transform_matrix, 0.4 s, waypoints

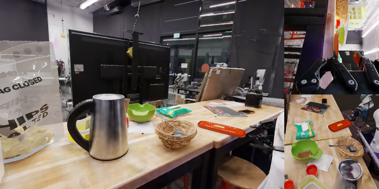R 182 -276 26, 74 67 -6, 4 3 100, 45. Camera -21 618 323, 78 -60 -17, -61 -79 4
matrix: -0.674 0.044 0.737 0.182 0.738 0.034 0.674 -0.276 0.005 0.998 -0.055 0.026; gripper: 0.045

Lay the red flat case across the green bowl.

matrix: -0.695 0.002 0.719 0.178 0.718 -0.008 0.695 -0.285 0.008 1.000 0.004 0.008
